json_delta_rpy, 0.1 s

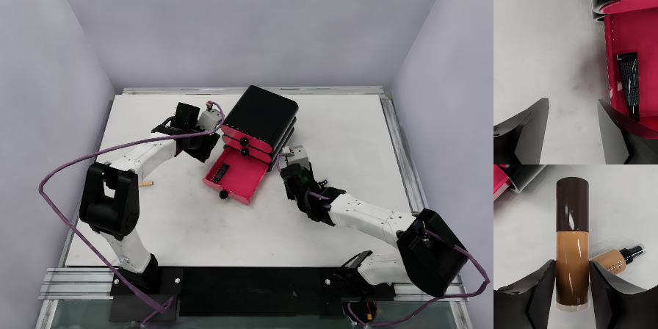R 287 -143 93, 80 4 -60, 19 -97 18, 32. L 403 167 104, 51 -27 -81, -58 -81 -10, 52. Camera -163 1 959, 51 2 -86, 1 -100 -2

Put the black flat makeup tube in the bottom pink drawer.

{"right": {"position": {"x": -4.4, "y": 9.1, "z": 1.7}, "rotation": {"roll": -0.9, "pitch": -0.2, "yaw": 2.1}, "grip": 0.00}, "left": {"position": {"x": 10.7, "y": 9.0, "z": -3.5}, "rotation": {"roll": -0.5, "pitch": 0.4, "yaw": -1.1}, "grip": 0.69}}
